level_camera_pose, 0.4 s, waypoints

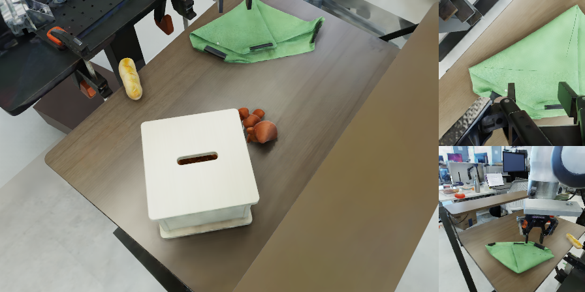R 29 462 543, -1 100 4, 99 0 16, 52. Camera 542, 0 89 45, 100 0 0
R507616386499600504599500516052

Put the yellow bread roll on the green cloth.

R469615358493598519595501532052
